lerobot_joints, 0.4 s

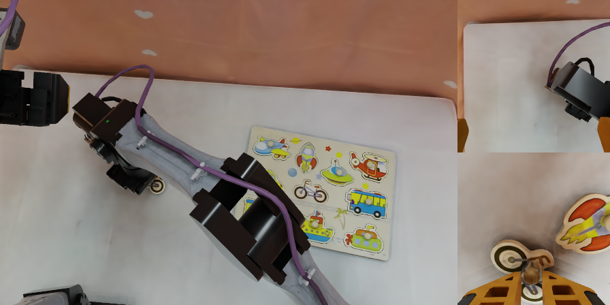R joints 55 137 112 -62 0 -2, 272 157 24, 4 4 -100, 83 -55 1, 11. L joints 12 78 98 -83 6 12, 280 274 319, 47 0 -88, -2 -100 -1, 93. Camera 24 -26 813, 37 3 -93, 8 -100 0
{"right_j1.pos": 55.0, "right_j2.pos": 136.8, "right_j3.pos": 112.1, "right_j4.pos": -62.0, "right_j5.pos": 0.3, "right_j6.pos": -1.6, "right_grip.pos": 12, "left_j1.pos": 12.0, "left_j2.pos": 77.7, "left_j3.pos": 98.4, "left_j4.pos": -82.9, "left_j5.pos": 5.6, "left_j6.pos": 11.8, "left_grip.pos": 100}

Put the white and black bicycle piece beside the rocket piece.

{"right_j1.pos": 54.9, "right_j2.pos": 136.0, "right_j3.pos": 113.9, "right_j4.pos": -64.6, "right_j5.pos": 0.3, "right_j6.pos": -1.2, "right_grip.pos": 34, "left_j1.pos": 12.0, "left_j2.pos": 77.7, "left_j3.pos": 98.4, "left_j4.pos": -82.9, "left_j5.pos": 5.6, "left_j6.pos": 11.8, "left_grip.pos": 100}
